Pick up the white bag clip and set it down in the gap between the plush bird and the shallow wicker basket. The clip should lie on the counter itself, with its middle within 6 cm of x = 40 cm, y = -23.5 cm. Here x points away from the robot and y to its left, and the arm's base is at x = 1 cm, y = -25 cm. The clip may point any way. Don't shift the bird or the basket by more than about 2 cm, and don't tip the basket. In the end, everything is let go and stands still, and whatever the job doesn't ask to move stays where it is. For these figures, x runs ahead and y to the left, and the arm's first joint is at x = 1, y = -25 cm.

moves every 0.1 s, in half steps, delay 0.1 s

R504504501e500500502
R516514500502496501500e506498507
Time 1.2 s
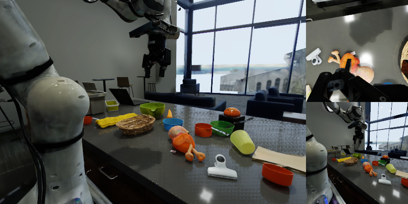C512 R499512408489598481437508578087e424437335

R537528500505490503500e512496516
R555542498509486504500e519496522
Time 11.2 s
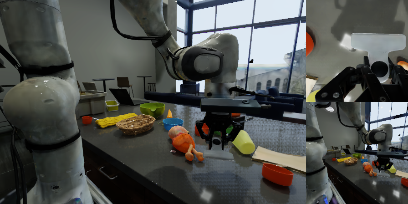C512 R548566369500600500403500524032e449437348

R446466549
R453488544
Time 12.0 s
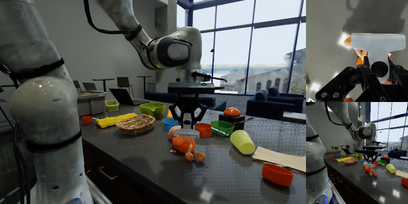C512 R529558390500600500403500524032e433436345

R457498543
R455498545
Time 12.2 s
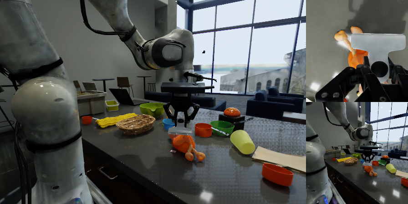C512 R524558394501600500403501524032e431436345

R458500540
R458498540
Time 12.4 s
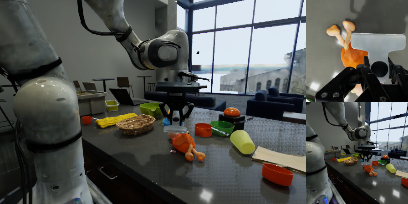C512 R520558399500600500403500524032e429436345

R458498540
R463498537
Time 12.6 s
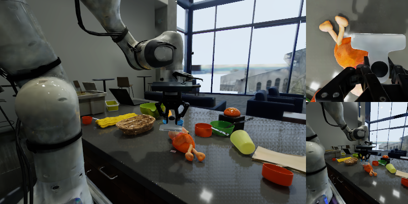C512 R516558403500600500403500524032e428436345

R461500538
R460502538
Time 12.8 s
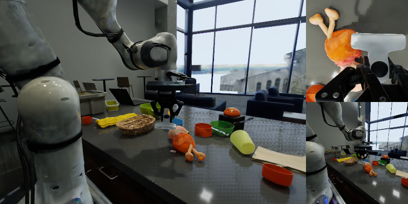C512 R512558407501600500403501524032e427436345

R465502535
R466506532
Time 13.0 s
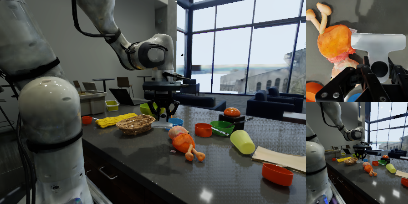C512 R508558412500600500403500524032e426436345

R468512532
R455526545
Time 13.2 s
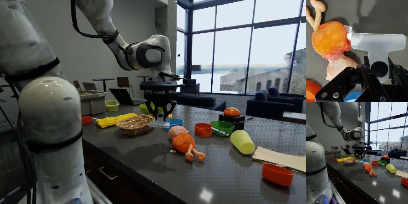C512 R505559414500600500403500524032e426436345

R459532544
R472540531
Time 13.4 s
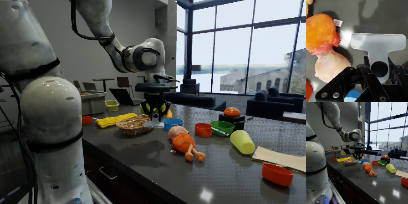C512 R500562419500600500403500524032e427436347

R478544528
R482548519
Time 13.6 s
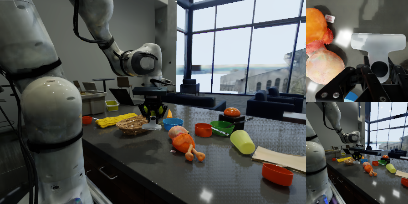C512 R498566422500600500403500524032e429436349

R487546515
R494544508
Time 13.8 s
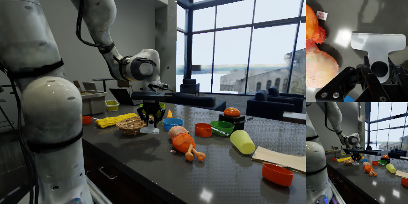C512 R496571424500600500403500524032e432436352

R495540505
R499526502
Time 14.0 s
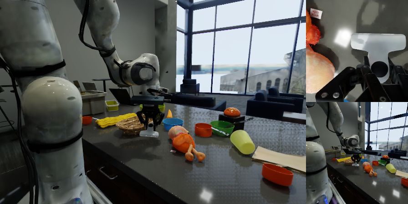C512 R495575425500600500403500524032e436436354

R500520502
R500518500
